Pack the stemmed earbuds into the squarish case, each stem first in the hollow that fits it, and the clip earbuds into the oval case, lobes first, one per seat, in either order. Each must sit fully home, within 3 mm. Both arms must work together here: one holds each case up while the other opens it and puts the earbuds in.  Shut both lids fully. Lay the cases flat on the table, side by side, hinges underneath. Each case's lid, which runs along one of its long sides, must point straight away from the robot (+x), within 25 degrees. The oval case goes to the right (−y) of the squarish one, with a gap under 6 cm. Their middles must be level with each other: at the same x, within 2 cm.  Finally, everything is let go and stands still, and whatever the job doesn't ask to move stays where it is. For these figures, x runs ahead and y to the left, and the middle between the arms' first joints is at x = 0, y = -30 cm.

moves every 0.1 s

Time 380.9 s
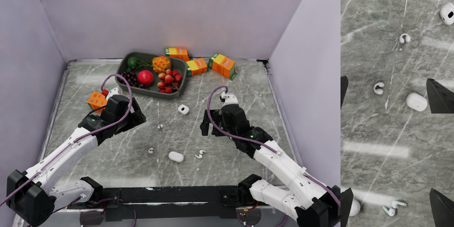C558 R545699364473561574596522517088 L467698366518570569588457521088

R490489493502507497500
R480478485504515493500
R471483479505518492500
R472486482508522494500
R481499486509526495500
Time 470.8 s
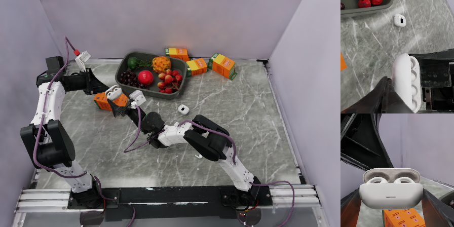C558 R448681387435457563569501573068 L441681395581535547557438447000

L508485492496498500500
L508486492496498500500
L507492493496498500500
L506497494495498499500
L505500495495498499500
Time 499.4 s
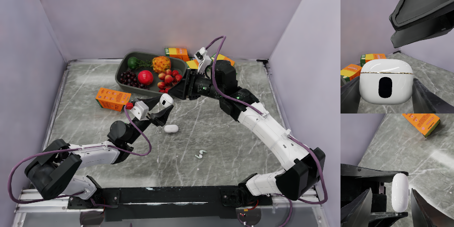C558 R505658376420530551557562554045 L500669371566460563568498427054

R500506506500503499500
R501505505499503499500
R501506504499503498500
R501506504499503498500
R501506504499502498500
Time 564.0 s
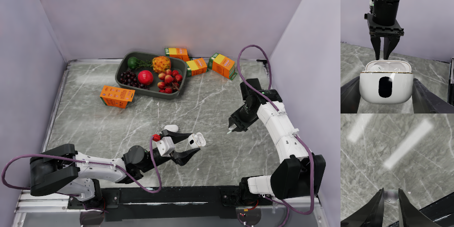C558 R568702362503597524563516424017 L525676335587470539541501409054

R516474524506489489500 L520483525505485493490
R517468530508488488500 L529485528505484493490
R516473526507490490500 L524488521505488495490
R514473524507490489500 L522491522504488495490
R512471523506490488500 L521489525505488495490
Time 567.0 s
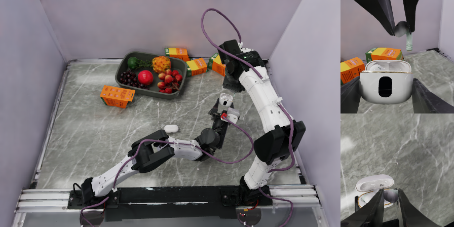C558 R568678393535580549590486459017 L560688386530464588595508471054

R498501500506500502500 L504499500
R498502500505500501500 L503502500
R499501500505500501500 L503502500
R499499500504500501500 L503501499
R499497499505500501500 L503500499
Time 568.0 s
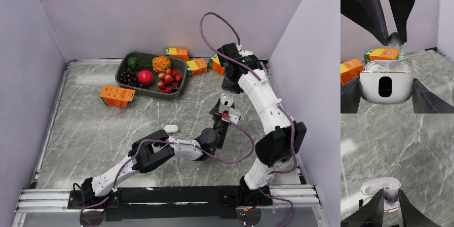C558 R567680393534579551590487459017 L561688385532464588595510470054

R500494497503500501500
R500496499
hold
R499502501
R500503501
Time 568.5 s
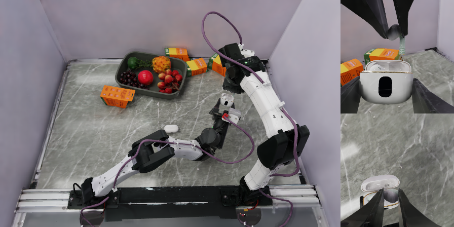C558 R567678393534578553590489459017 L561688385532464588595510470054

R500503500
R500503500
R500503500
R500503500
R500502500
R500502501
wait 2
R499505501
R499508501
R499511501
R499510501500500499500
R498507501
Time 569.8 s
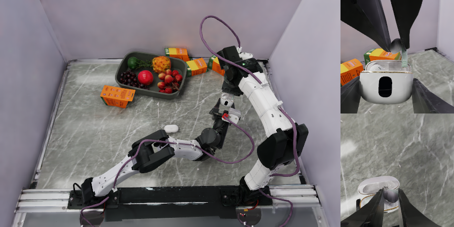C558 R567682392534578552590487459017 L561688385532464588595510470054

R498504500502499499500
R498501500
R499498500
R500494500503500501500
R500493500503500501500
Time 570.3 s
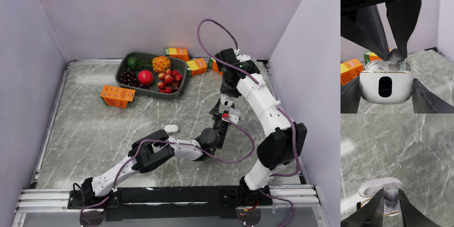C558 R567685393535578551590486460017 L561688385532464588595510470054

R500493500503500501500
R500493500503500501500
R500494499503500500500
R501495499
R501496498
hold
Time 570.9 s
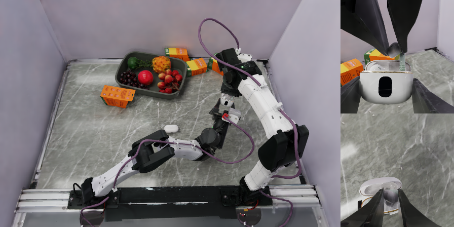C558 R567683392534577554590488459017 L561688385532464588595510470054

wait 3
R499502499
R499503497
R499504496
R501505496
R501504496
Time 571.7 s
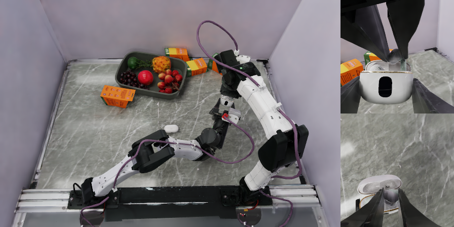C558 R567684391535577553591486460017 L561688385532463588595510470054

R501502497
R500502497
R499504496
R498504496
R499504496
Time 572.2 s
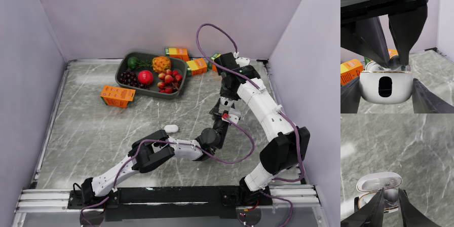C558 R566686390534577554591487461017 L561688385532463588595510470054

R500502497
R501501498
hold
hold
hold
R501500499501501501514
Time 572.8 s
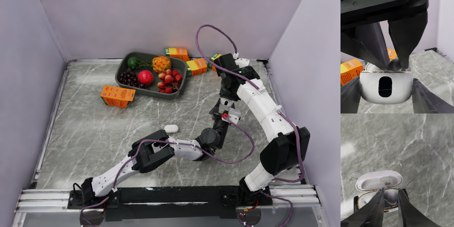C558 R566686390534577554591487460018 L561688385532463588595510470054

R501500499501501501507
R501500499500501501505
hold
R498501502
R498501501
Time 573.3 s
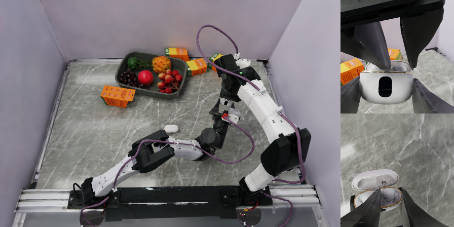C558 R566686389535577554590487459025 L561688386531464588595510470054

R499501501
R499501501
R499501501
R498500501
R498500501
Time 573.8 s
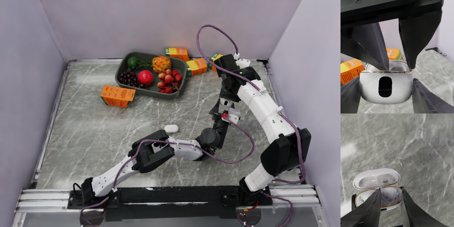C558 R566686389534577554591488459025 L561688386531464588595510470054

hold
hold
R501491504
R502484506
R502477507
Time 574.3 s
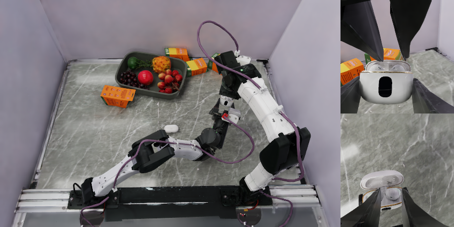C558 R565682391533576555591490459025 L561688386531464588595510470054

R504476505
R506481502498496501494
R506485501498492503494
R507493502499486507488 L500501496500505499490
R506494504501481511489 L500501493499509498490
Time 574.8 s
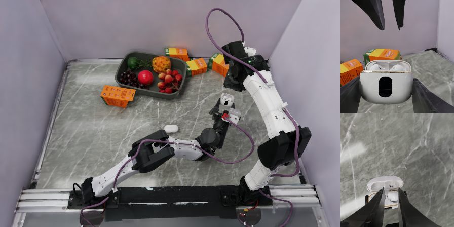C558 R567676394527578556593495463014 L561689385533463587594510469054

R504493509505477515490 L495506490498516496490
R503493511507474517494 L490506488497522495490
R500496514509472518495 L483484497498526490490
R497499518509471519500 L479461510498528486490
R495502519510470519500 L481454514498525485490
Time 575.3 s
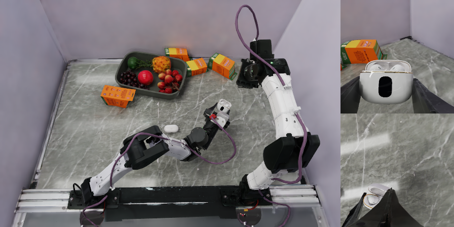C558 R573676398497579561597517482000 L558693385553467578584507446054

R493501519511470519500 L486459511498522487490
R491502518511470519500 L496477500498516492490
R490505517511470519500 L502496492497511497490
R488509516510469519500 L504505489497507500490
R488512514509469520500 L500505492497504501490
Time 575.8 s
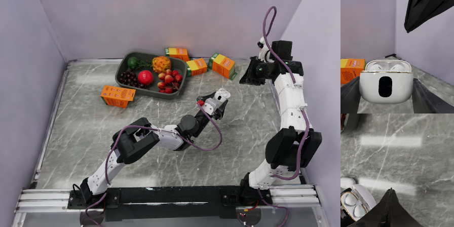C558 R575677404464569563591539509000 L555684389560461570576500435054

R486512510509470520500 L499504494497502501490
R485510506510470521500 L498504495497501501490
R483507502511471521500 L497501496
R482507498512471521500 L498495497
R481509494511472521500 L498490498
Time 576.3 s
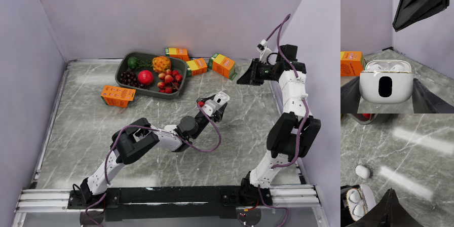C558 R573681407434553553574557535000 L555687387562464570574499433054

R480511490511472521500 L498491499
R479515485508479517500 L498496500
R479516480506485512500 L499501502
R480515479504491508500 L499503502
R483506483506494505500 L499503501
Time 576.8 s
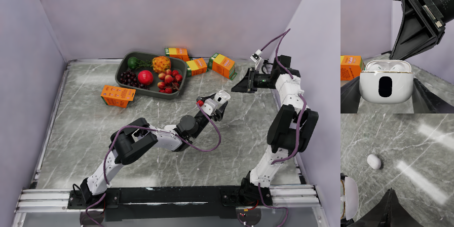C558 R569691403420542542559566546000 L555685387562463569574499433054

R484495486508495504500 L499503501
R484489487509495503500 L500503501
R483489487508495504500 L500503501
R483492487506495504500 L500502501
R484495486504496504500 L500502500
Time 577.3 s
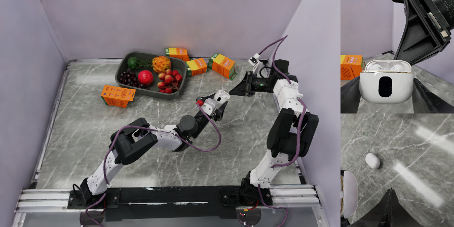C558 R567692401420541543559564549000 L555685387561463570575498434054

R485494488504496504500 L500502500
R486492488504496504500 L501502500
R487491489504496504500 L501502500
R488491490504496504500 L501502500
R489491490504496504500 L500502500
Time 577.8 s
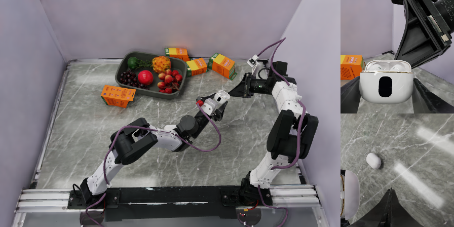C558 R566692400419540543559564550000 L555685387561463570575498434054

R489492491504496504500 L500502501
R489491491504496503500 L500502501
R489491490503496503500 L500502501
R491491492503496503500
R494493495502497503500
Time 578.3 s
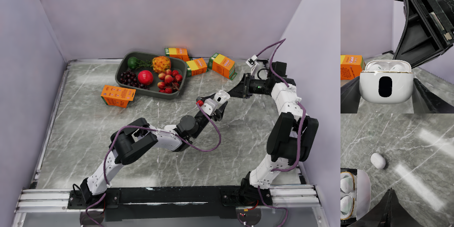C558 R564690398418538542556564553000 L555685387561463570575498434054

R498498497
R499502499
R500503500
R501503501
R501503501
R501503501
R501503501 L500502500
R501503501 L501502500
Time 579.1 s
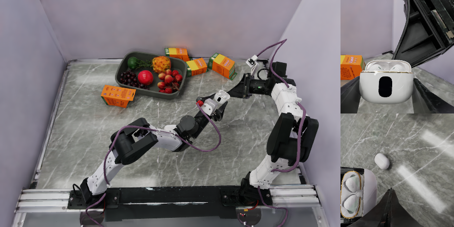C558 R563689397416536541554564554000 L555685387561463570575498434054

R501503501
R501502501
R501502501
R501502501
R501502501
R498499499
R495495497
R494491496
R493487495
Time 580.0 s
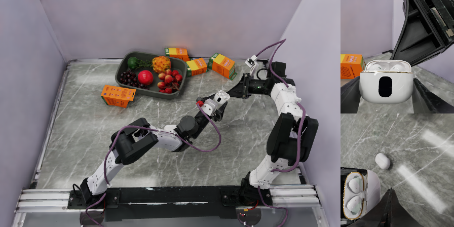C558 R562689397416536541554565554000 L555686387561463570575498434054

R494483494
R494479493
R494476493
R494473493
R493473491
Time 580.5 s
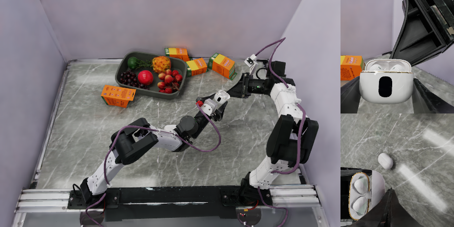C558 R561688396416537541554565554000 L555685387561462570575498434054

R490473490
R488475488 L501502501
R487476486 L501503501
R488481487 L501503501
R491486489 L501502501
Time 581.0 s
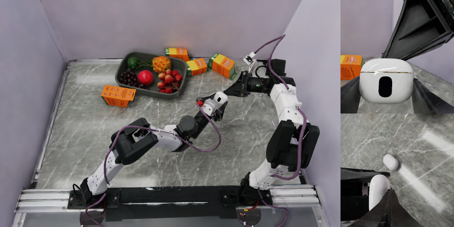C558 R558683394417537541555563555000 L555685387561462570575498434054

R495491492
R495493492
R499485496
R502477500
R503474501
